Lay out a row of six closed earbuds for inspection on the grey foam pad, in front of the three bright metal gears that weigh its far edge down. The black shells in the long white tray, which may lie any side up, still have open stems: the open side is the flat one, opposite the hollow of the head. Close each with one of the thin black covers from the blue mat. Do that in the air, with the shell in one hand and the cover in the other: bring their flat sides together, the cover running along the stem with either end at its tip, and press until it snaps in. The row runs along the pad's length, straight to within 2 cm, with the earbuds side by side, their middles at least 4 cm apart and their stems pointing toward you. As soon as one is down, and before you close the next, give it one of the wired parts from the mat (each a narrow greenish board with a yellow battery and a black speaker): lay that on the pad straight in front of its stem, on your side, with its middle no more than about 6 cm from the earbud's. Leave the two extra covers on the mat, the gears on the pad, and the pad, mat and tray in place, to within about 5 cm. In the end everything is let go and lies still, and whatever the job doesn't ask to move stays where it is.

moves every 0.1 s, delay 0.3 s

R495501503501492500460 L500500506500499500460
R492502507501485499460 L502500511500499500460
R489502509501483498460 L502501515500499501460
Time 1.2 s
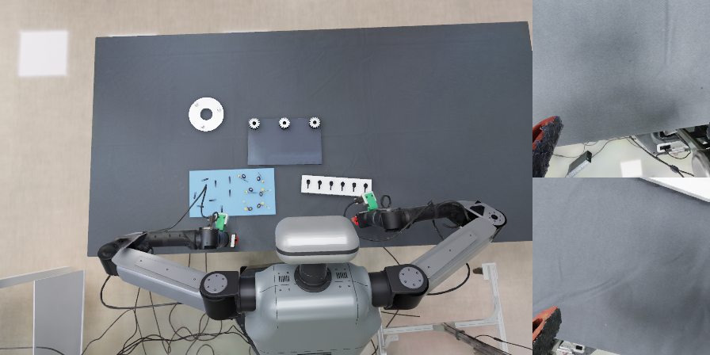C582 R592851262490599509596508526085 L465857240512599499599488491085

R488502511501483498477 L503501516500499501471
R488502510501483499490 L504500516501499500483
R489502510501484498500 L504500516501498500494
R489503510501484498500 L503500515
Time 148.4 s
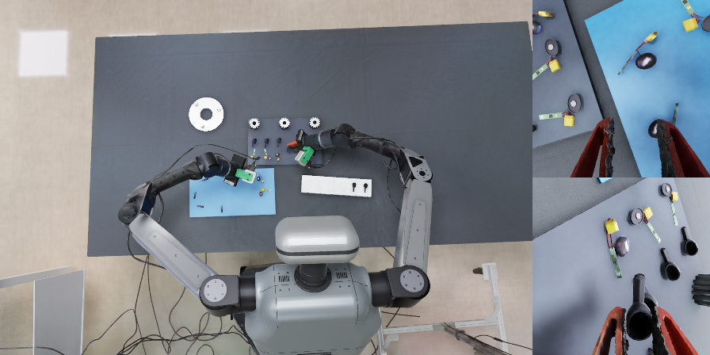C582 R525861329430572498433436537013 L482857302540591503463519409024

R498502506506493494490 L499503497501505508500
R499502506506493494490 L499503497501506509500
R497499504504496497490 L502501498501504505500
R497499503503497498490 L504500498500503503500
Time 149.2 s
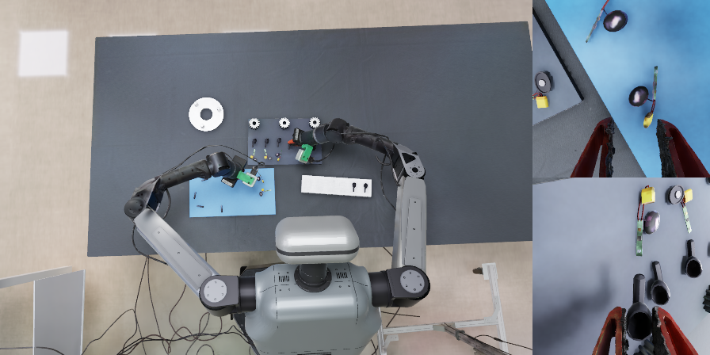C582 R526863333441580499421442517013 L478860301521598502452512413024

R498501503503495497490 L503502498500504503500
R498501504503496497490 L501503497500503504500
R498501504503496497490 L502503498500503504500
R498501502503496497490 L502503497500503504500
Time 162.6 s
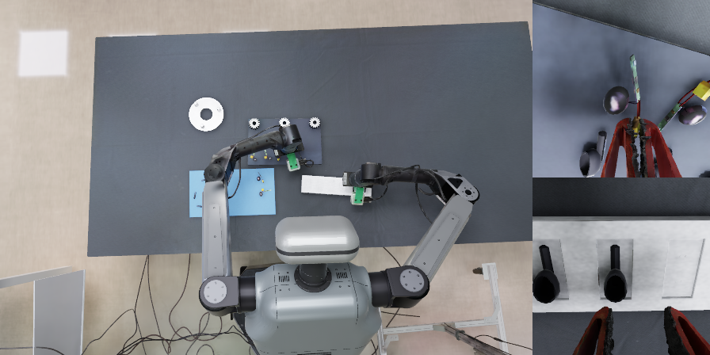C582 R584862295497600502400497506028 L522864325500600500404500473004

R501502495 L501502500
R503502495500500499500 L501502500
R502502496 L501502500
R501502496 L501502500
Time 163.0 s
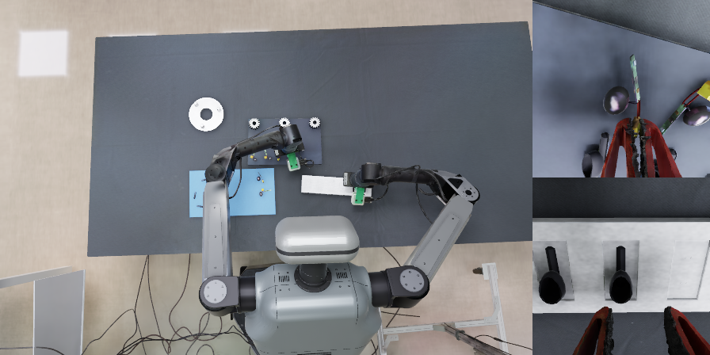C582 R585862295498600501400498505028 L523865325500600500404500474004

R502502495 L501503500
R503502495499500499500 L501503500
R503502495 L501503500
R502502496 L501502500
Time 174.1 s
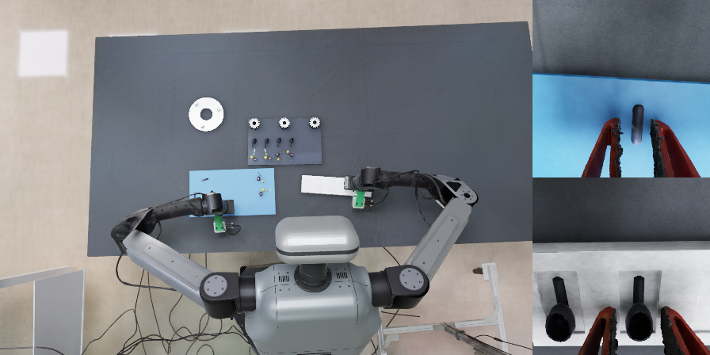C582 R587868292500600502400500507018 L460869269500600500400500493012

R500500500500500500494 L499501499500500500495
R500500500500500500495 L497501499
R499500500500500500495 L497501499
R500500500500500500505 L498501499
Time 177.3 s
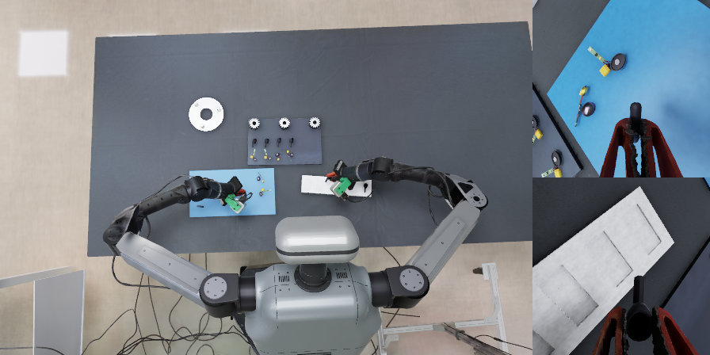C582 R560855299437578499440453565013 L484855285561579503442547434005

R487498504494506509490 L515493509494494490496
R487499504493506509490 L515493508494494490496
R487499504493506509490 L515492508494494490496
R487499504493506508490 L515492508494495490496
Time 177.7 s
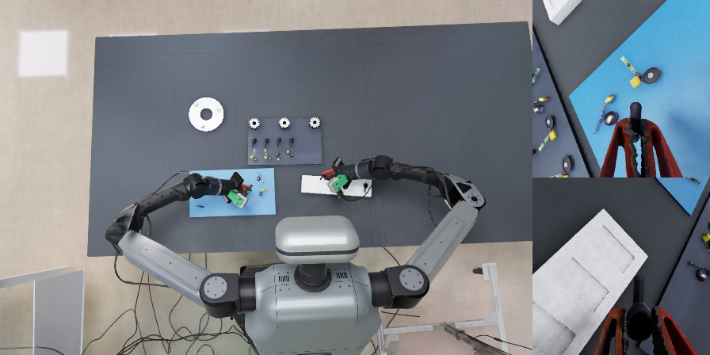C582 R554854300427569498453452574013 L488854288571570503455549425005

R487498503492505508490 L515493508493495490496
R487498504492505509490 L516493509493495490496
R487498504492505509490 L516492509493495490496
R487499503492505509490 L516492508493495490496
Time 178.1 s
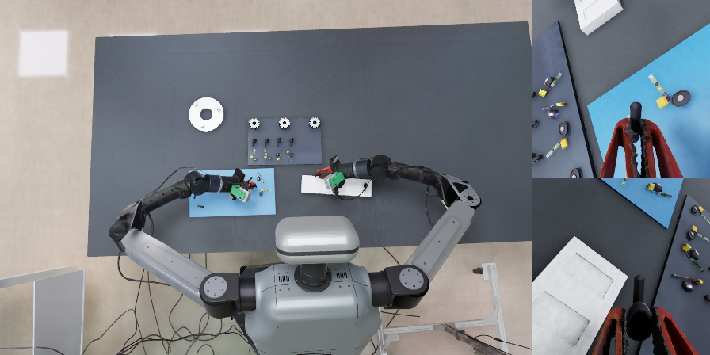C582 R549853301419559497465455582013 L493852291580560504469547417005

R487498504492505509490 L515492508493496490496
R486499504492504509490 L515493508492496490496
R486499504492504509490 L515492509492496490496
R486499504491504509490 L516492509492497490496
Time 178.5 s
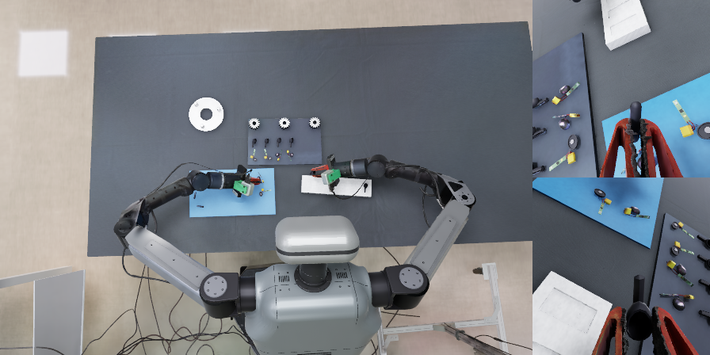C582 R543851303412547497476461589013 L498851294587549504481542411005

R487498503491503509490 L516492509492497490496
R486498504491503509490 L516492508492497489496
R486498504490503509490 L516492508492497489496
R486499503490502509490 L516493508491498490496
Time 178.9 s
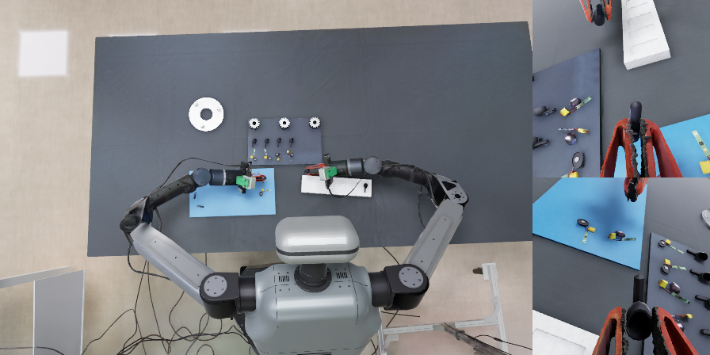C582 R538850304406534497485469594013 L503849298593537505492533406005

R491500501494501505490 L511494504495500494496
R491500501495501505490 L511493504496500494496
R491498502494501507490 L511492506494499492496
R492499501494501506490 L511494505495499494496
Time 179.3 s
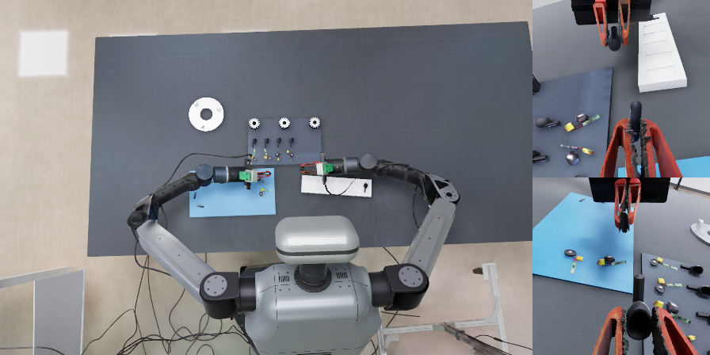C582 R533849305403523497491479597013 L507848300596526505498524403005

R493499500495500504490 L512493504495500494496
R494499501496500503490 L511492505495500493496
R494499502497500504490 L511493505495500493496
R496500500497500503490 L509494503497500495496
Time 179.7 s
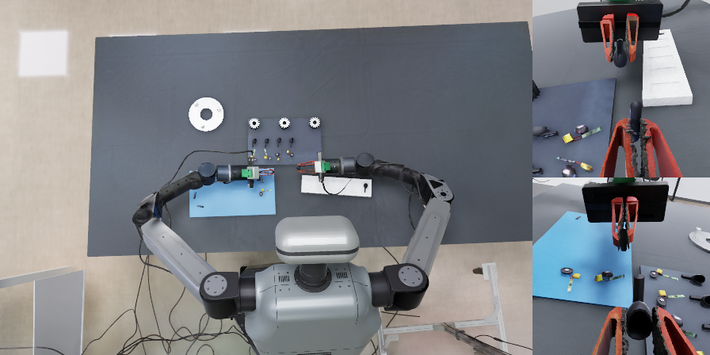C582 R530849306401516496494486599013 L510847302598518505502517401005

R496500500497500502490 L507494503498500496496
R497499501498500502490 L506493503497500496496
R495499501497500503490 L507493503497500496496
R495499501496500504490 L508493503497500496496
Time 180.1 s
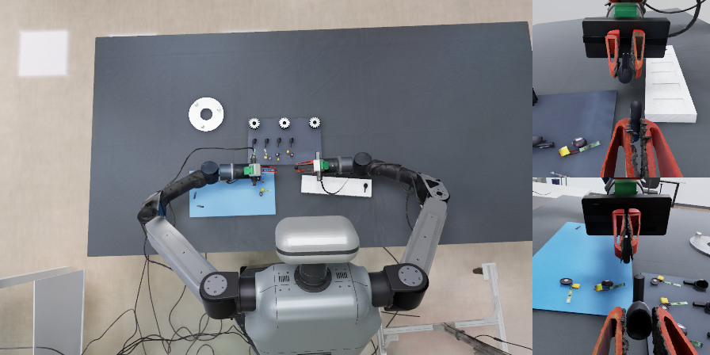C582 R529848307401511496495490599013 L513846303599512505504511401005

R495500500497500503490 L508494503497500496496
R495500500497500503490 L507494503498501496496
R496499500497500503490 L507494502498501496496
R496499501497500503490 L507494503498500496496
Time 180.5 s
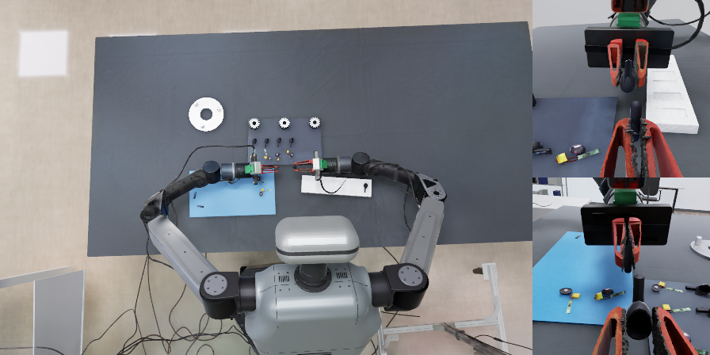C582 R527848307400508496496493600013 L514846304600508506505506400005

R496499501498500503490 L506494502498500496496
R496500500 L506494502498500497496
R496500500498500502490 L506494502498501497496
R498499500 L505493502
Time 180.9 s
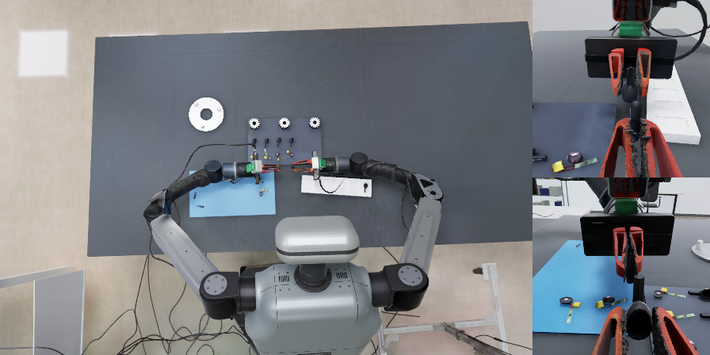C582 R526848307400503496496497600013 L516846305600504505505503400005

R498499500 L505494502
R497499500499500501490 L505493502499500498496
R497499500 L504494502
R497500500 L504494502
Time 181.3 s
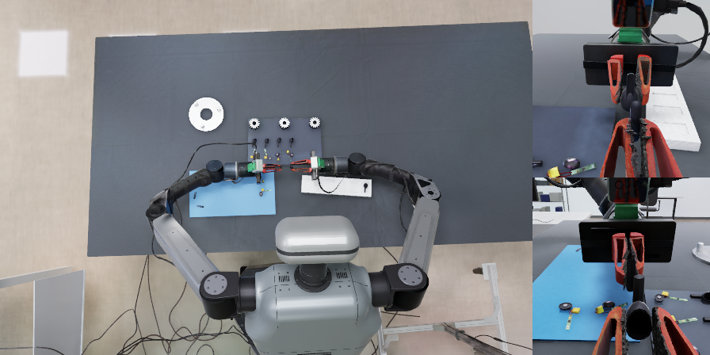C582 R525848307400502496496498600013 L517846305600502505505502400005

R498500501 L505495502
R498500501 L505494502
R497499501 L505494502
R497499500 L505494503
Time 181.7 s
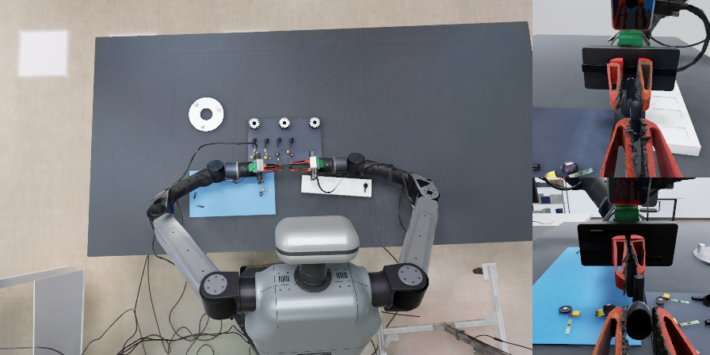C582 R523848307400501496496499600013 L518845305600501505505500400005

R498499500 L504494503
L503494502
L502494502
L502494502
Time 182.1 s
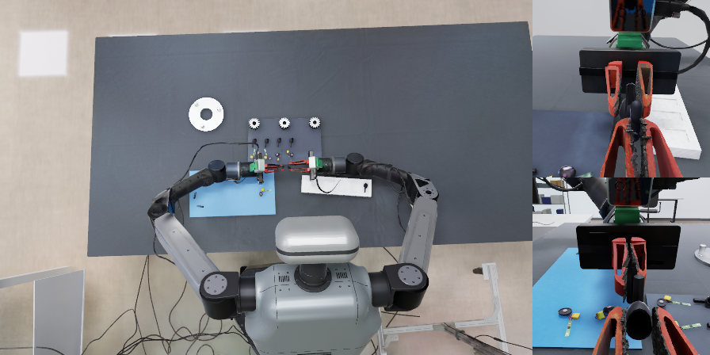C582 R523848307400501496496499600013 L519845305600501504504500400005

L502494502
L502494502
L502495502
L501496502
L501497502
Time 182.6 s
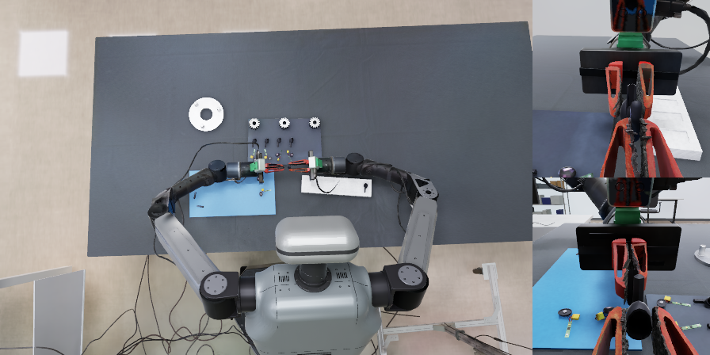C582 R523847307400501496496499600013 L519845305600501505505500400005

L500498501
hold
hold
hold
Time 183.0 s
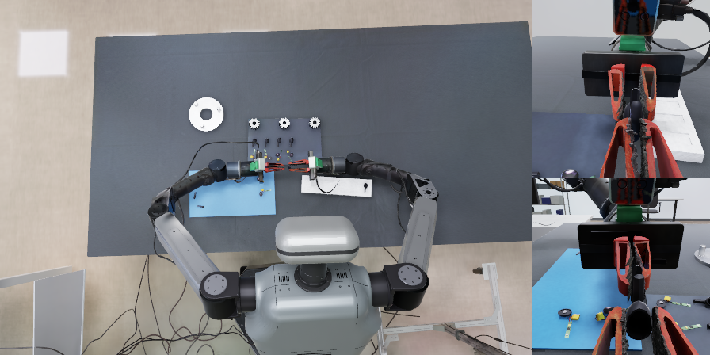C582 R523847307400501496496499600013 L519844306600501505505500400005

R499500501 L501499500
R498500501
R497500500 L503499500
R498501501 L504499499
R497500500 L505499500
R496500500 L505500500
R496500500 L505500500
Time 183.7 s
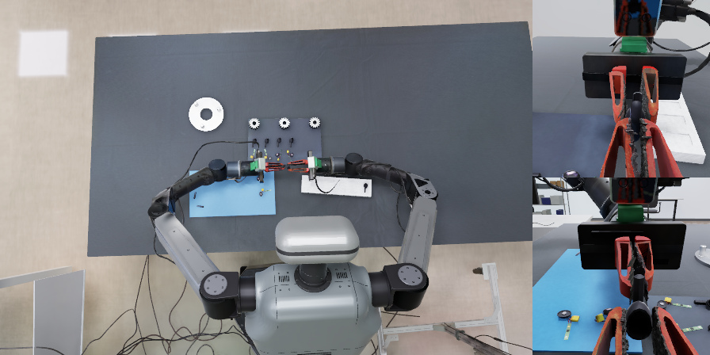C582 R522848307400501496496499600013 L520844306600501505505500400005

R495499500 L506499499
R496499499 L505499499
R497499499 L504499499
R497499499 L504499499
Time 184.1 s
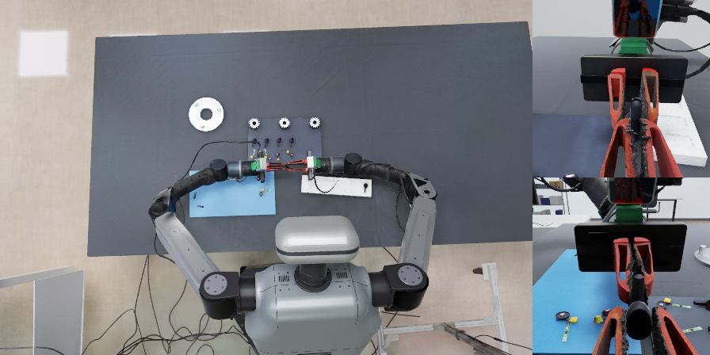C582 R521848307400501496496500600013 L520844306600501505505500400005

R497499499 L504499499
R497499499 L504499499
R497499499 L504499499
R497499498 L503499498
R497499498 L503499498
R498499499 L503499499
R498499499 L503499499
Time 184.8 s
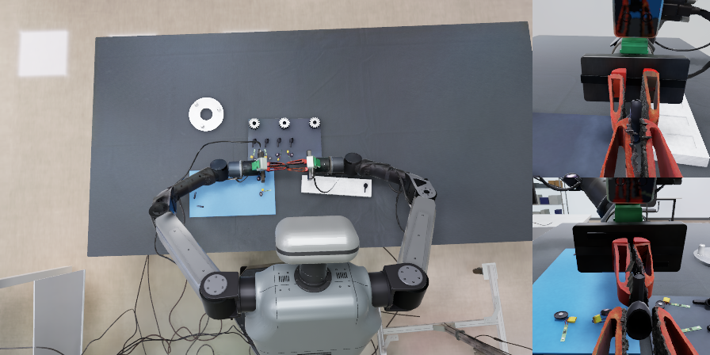C582 R521848307400501497497500600013 L521845306600501506506500400005

R498500499 L503499498
R498500498 L502499498
R498499499 L502499499
R498499499 L502499499
R498499499 L502499498
R498499499 L502499499
R499499499 L502499499
R499500499 L502499499
R500500499 L501499499500501499521
R501499499 L499499499500500499521
L499500499500500500514
R509502504 L488506505500498503500
R512504506 L483508508500496503500
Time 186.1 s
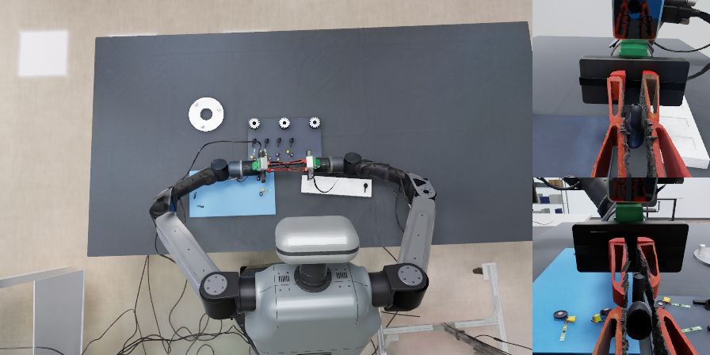C582 R519847306400500495495499600013 L524843305600498503503500400023

R512504507 L483508508501496503500
R510503506 L482508508500496504500
R506502503 L482508508500496504500
R504501502 L485506506500497503500
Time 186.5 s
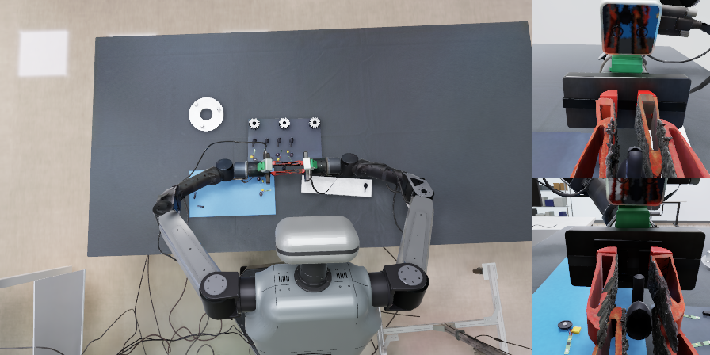C582 R519847306400500495495499600013 L526842304600497502502500400024

R502501501 L492504504
L496502502
L498501501
hold
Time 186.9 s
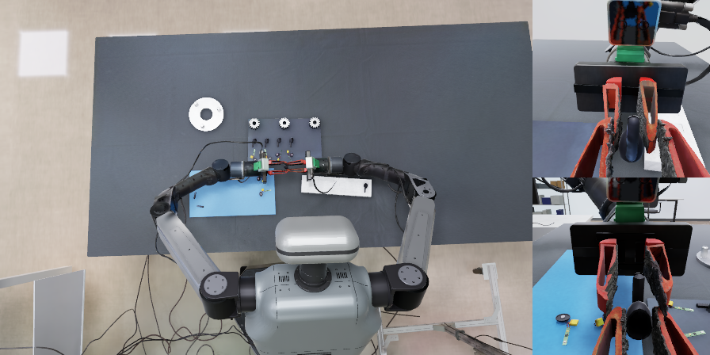C582 R520847307400501496496499600013 L522843305600500504504500400024

hold
hold
R505500500 L495500500
R510500500 L490500500
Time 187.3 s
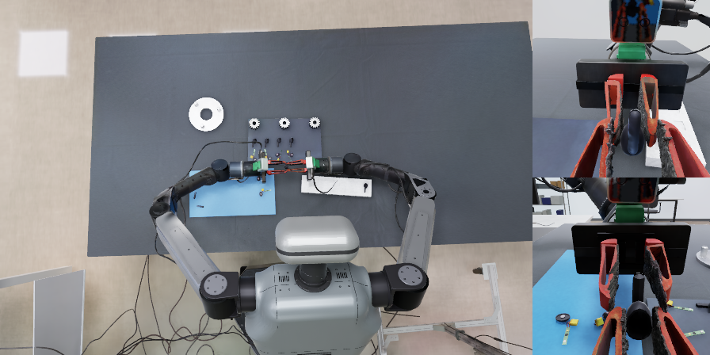C582 R520847307400501496496499600013 L521844305600500505505500400024

R512501504503500498490 L486502499
R510503507505500497490 L486503497
R507503508510500494490 L488505496506500505500
R506503511514499491490 L491507495511501511500
R506502512516499490490 L492504494514502513500
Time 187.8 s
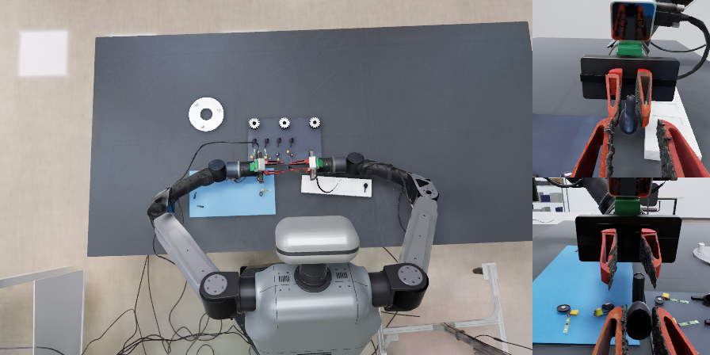C582 R524849308400503496496497600013 L518844305600500504504500400024

R504501510516498491490 L493501495514502513500
R503501509515497491490 L493501496514503513500
R503501510515497490490 L493502495514504513500
R503500511515496491490 L493501496514505512500
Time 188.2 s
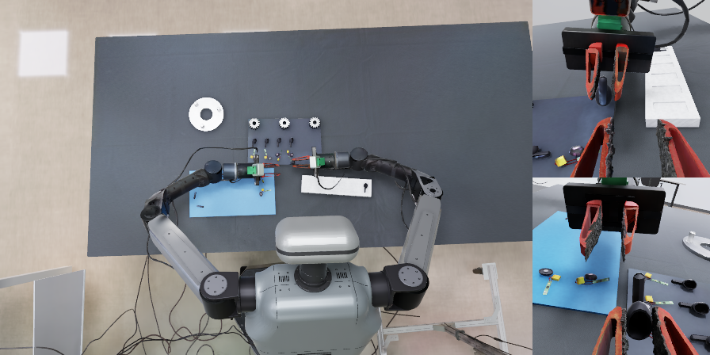C582 R527852313402519496491474596013 L514848302598520504500520402024

R503500510515495491490 L494501495514505512500
R503502510515495491490 L494502496514506513500
R502501510515495491490 L495502495514507513500
R501501510514494491490 L495502495513508512500
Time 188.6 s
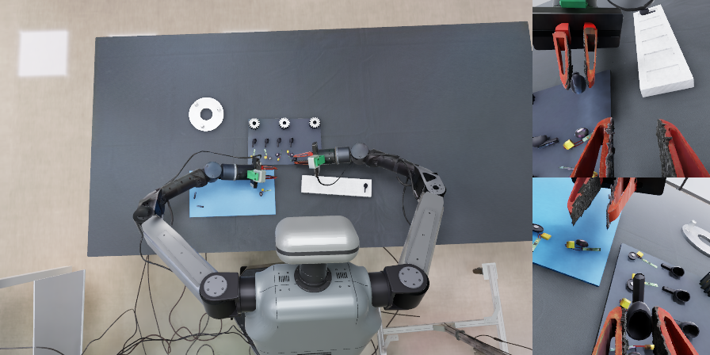C582 R529854317406534497481456588013 L511850300592539503487537408024

R500499509515493491490 L496502493513509512500
R501500510514493491490 L495502494512509513500
R500500509514492491490 L496502494512510513500
R499501509513491491490 L496502495512510513500
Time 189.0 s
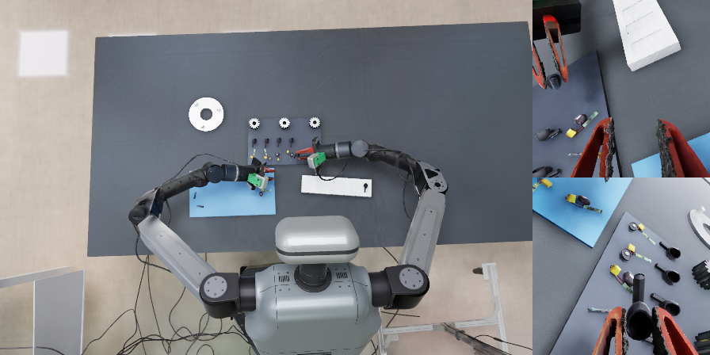C582 R532856321411546498470444577013 L509852299585553502473548417024

R500501509513491491490 L497502494511511512500
R500502511513491491490 L498502493510512512500
R501502511512491491490 L498503493509512513500
R500502511512491491490 L500502493509513512500
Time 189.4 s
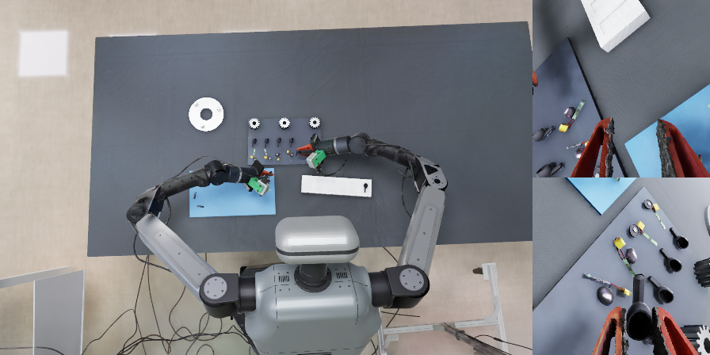C582 R533858325419559498451436559013 L506855297571570501449552431024

R500502510512490491490 L501502493509513512500
R500502510512489491490 L500502493508513512500
R500502511511489491490 L501502493507514512500
R500503510510489491490 L501503494506515511500
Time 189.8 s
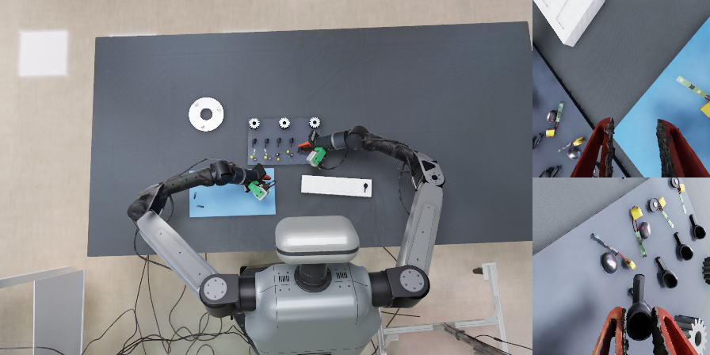C582 R535860328427569498438435543013 L503857295558582500432549445024

R499503509509490491490 L501502494505514510500
R497501506506493494490 L503501495504509507500
R496499504504495497490 L503501495504511508500
R498500503504496498490 L500503494504514510500
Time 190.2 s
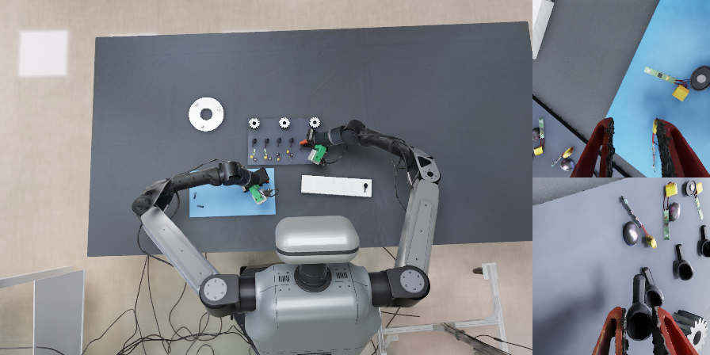C582 R537862332438578498424440524013 L501858292543590498416539462024

R498500503503498499490 L503501496503510506500
R498500502502498498490 L504501496501507504500
R498501502503496497490 L501502497501507505500
R497500503503496497490 L502501497502508505500
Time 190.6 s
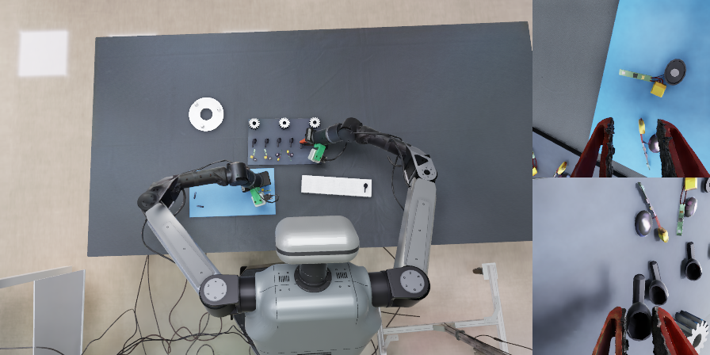C582 R537863333440580499421441518013 L500860291532595497408530476024

R497500504503496498490 L502501497502508505500
R498500504504496498490 L502502497501507505500
R499501503503496497490 L502502497501508505500
R498501502503496497490 L502502497501508505500
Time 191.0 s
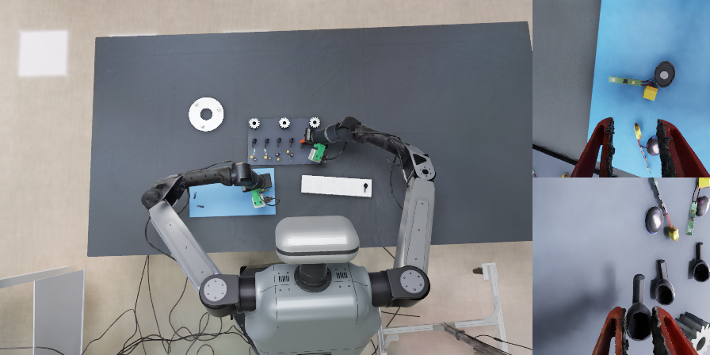C582 R537864334444583499418444512013 L499861290524597496404523485024

R497500503503496497490 L502502497501507505500
R497501502503495497490 L502502497500508505500
R497501503503496498490 L502503496500508505500
R497500502502498499490 L503502498500504503500
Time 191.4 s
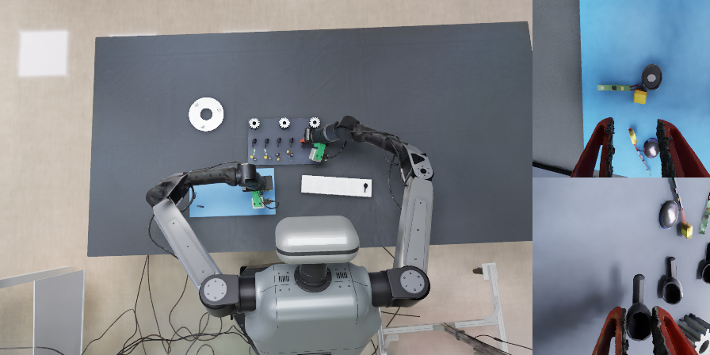C582 R538865335447585499415447506013 L499861289516599495401516494024

R498500501502497498490 L503503498500504503500
R498501501502496498490 L501504497500506505500
R497500502502497499490 L502503497499505504500
R497500502 L503503497499505503500
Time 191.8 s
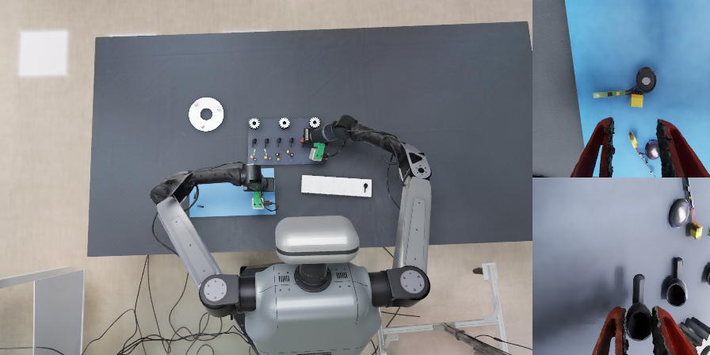C582 R538866335450587499413450501013 L498862289510599495401510502024

R497501501 L501504497499506504500
R497501501 L502504496499505503500
R497502501 L503504496499505503500
R497502500 L502505497499506504500
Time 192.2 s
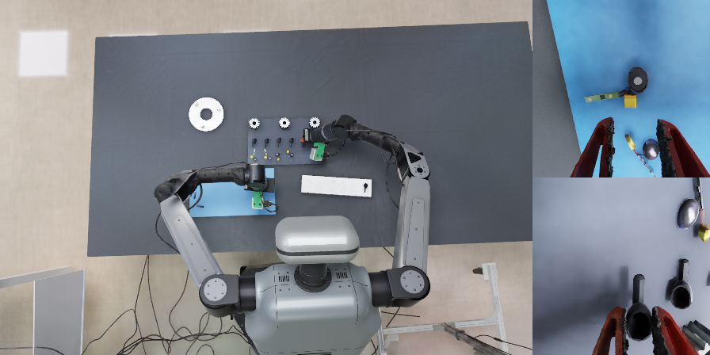C582 R538866336451587499413451498013 L498862289504600495401504509024

R497501500 L502504498499504503500
R497502499 L503504497
R497503499 L502505497
R497503499 L502504497
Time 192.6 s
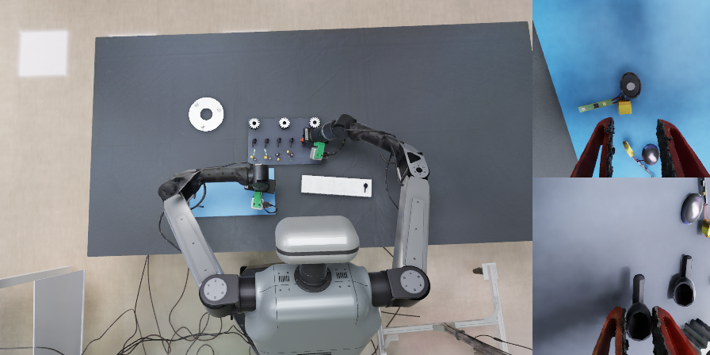C582 R538867337451587500413451498013 L498863288499600494401500515024

R497503499 L502503498
R497502498 L502502498
R497501498 L501502498
R497501498 L501502498
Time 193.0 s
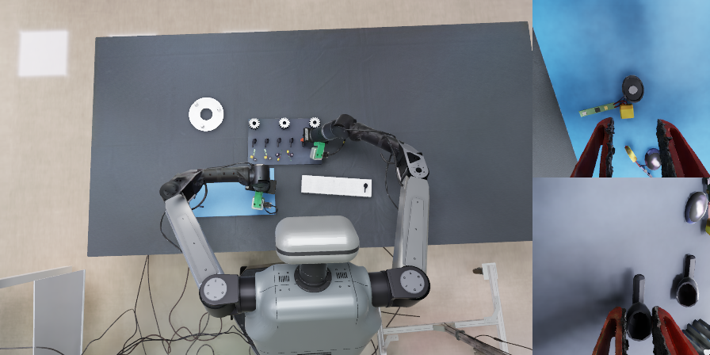C582 R539867337451587500413451498013 L498864288499600494401500515024

R497501498 L501502498
R497501498 L501501499
R498500499
hold
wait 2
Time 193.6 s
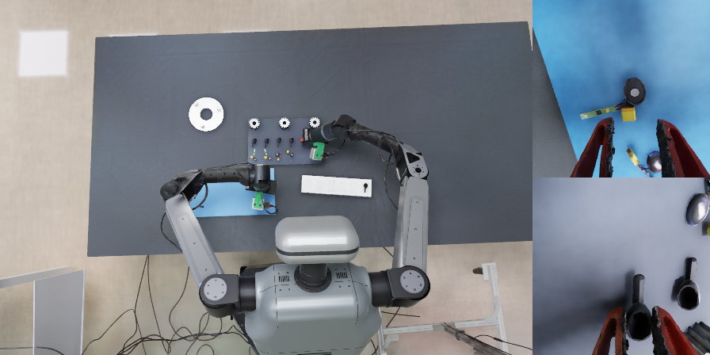C582 R538868336451587500413451498013 L498865288499600493401500515024

R499500500500500499516 L500501498
R500500500500500499516 L500501496500501500500
R500499500500500500511 L500501496
R502500500 L500501496500501500500
R504499500 L499501495
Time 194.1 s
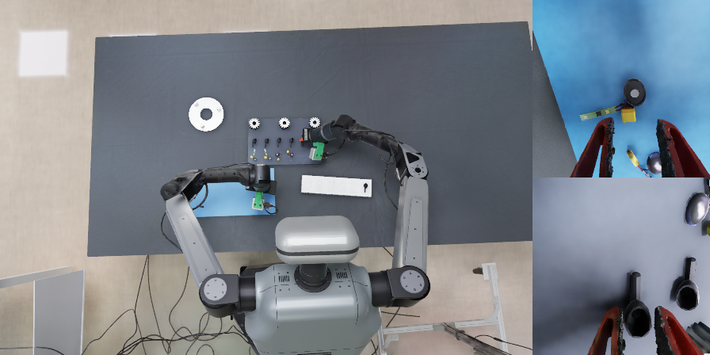C582 R537867337451587500413451497027 L498865287499600493401500515024

R504498500 L499501495499502500500
R506496500 L499501496
R508494501 L499501497
R507494501 L499501497
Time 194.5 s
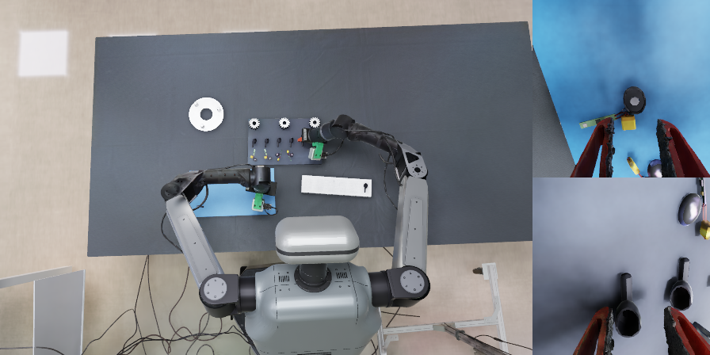C582 R537867336451587500413451497027 L498866286498600493401500517024

R506493501 L499501497
R505492502 L499501497
R505492502 L499500497500501500500
R505493502 L499500497
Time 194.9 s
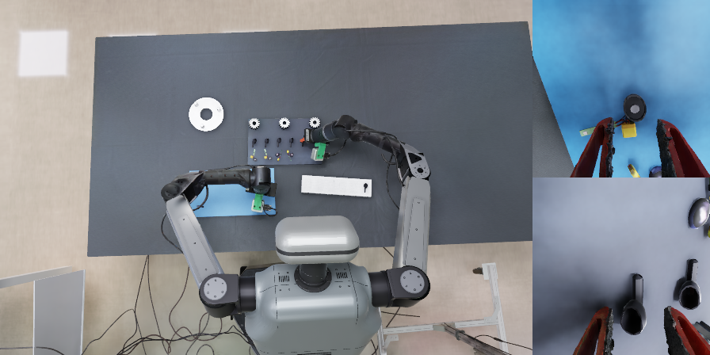C582 R540867336451587499413451497027 L498866285498600492402500517024

R505493502 L500500498
R504493502 L500501498
R504493502 L500501498
R503493502 L499500498
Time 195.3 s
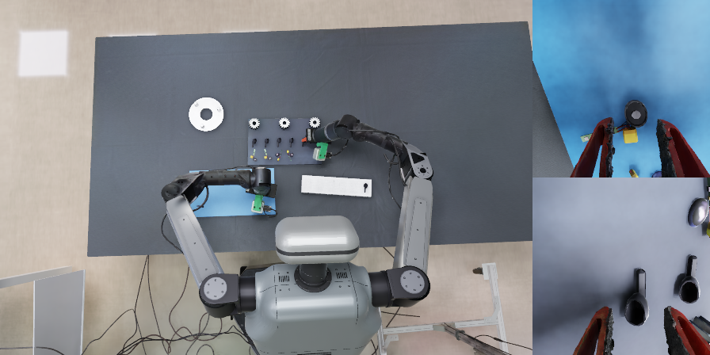C582 R541865336451587499413451497027 L498867285498600492402500518024

R503493502 L499500498
R503494502 L499500498500501500500
R503495502 L499501498
R502496501 L499502498
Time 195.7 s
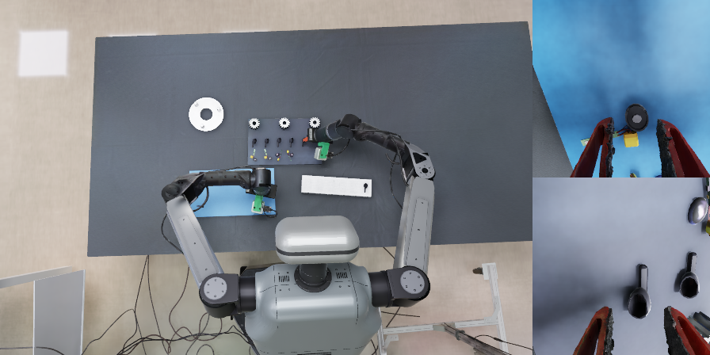C582 R542864336451587499413451497027 L498867284498600492402500518024

R501496501 L499501498
R500496502 L499502498
R500496502 L499502498
R500497501 L499502498
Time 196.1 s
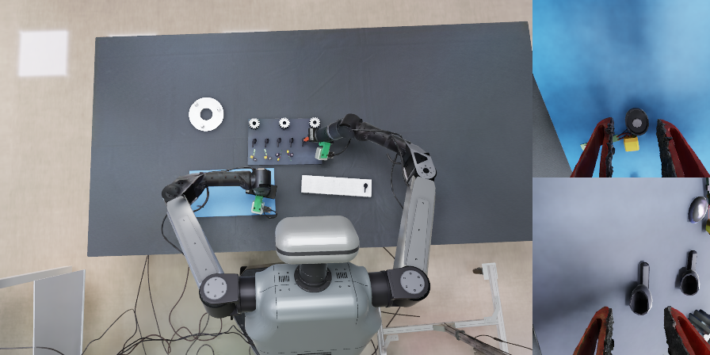C582 R543864336451587499413451497027 L498868284498600492402500519024

L499502499
L499503500
L499502500
hold
